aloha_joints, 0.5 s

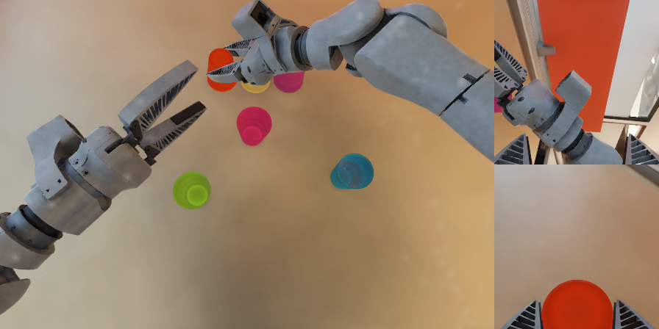R joints 2 -16 -67 -53 34 -27 28, 666 86 71, 36 61 -71, 86 -50 0, 62. L joints 73 25 -14 -108 -123 49 7, 492 119 263, 70 -71 -7, 10 0 99, 85. Camera 298 61 626, 23 -5 -97, -4 -100 4
[1.279, 0.442, -0.248, -1.878, -2.146, 0.863, 0.115, 0.71, 0.031, -0.279, -1.170, -0.931, 0.594, -0.466, 0.491, 0.52]

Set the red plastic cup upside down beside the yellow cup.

[1.279, 0.442, -0.248, -1.878, -2.146, 0.863, 0.115, 0.70, 0.029, -0.259, -1.175, -0.887, 0.587, -0.441, 0.497, 0.49]
